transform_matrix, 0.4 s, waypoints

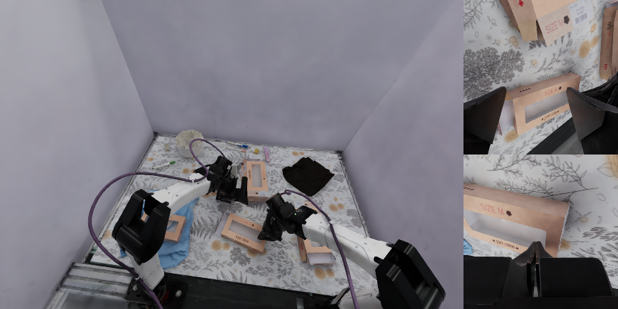R 214 -50 48, 19 32 -93, -24 -90 -36, 0. L 332 54 88, 25 -56 -79, -24 -83 51, 84. Camera -42 64 805, 66 4 -75, 10 -99 3
right matrix: 0.950 -0.243 0.194 0.214 -0.295 -0.901 0.318 -0.050 0.097 -0.360 -0.928 0.048; gripper: 0.000
left matrix: 0.937 -0.239 0.255 0.332 -0.058 -0.826 -0.560 0.054 0.344 0.510 -0.788 0.088; gripper: 0.084

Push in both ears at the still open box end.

right matrix: 0.949 -0.258 0.182 0.211 -0.300 -0.917 0.263 -0.060 0.099 -0.304 -0.948 0.036
left matrix: 0.943 -0.217 0.250 0.302 -0.045 -0.831 -0.554 0.056 0.329 0.511 -0.794 0.053
